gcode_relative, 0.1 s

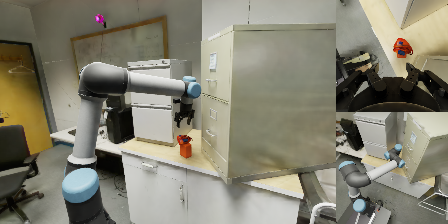R 628 -94 263, 9 21 -97, 92 -40 0, 74. Camera -253 -555 592, 81 53 -24, 54 -84 -5

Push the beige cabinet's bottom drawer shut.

M2
